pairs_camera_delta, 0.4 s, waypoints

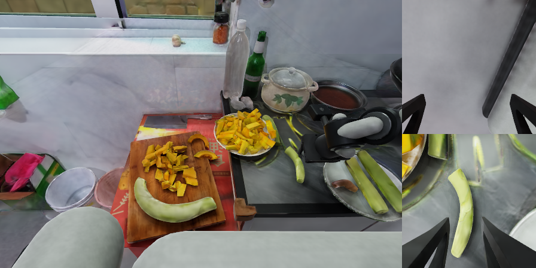R 298 56 558, -1 29 96, 100 -2 2, 32. L -320 625 637, 0 70 72, 97 -18 18, 89. Base. Camera 508, 0 -70 -71

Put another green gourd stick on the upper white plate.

R: position x=-2 y=+9 z=+23 rotation rx=-0.2 ry=-1.0 rz=-0.6 grip=-1 | L: position x=+0 y=+0 z=+0 | base forward=+0 left=+0 turn_left=+0.0
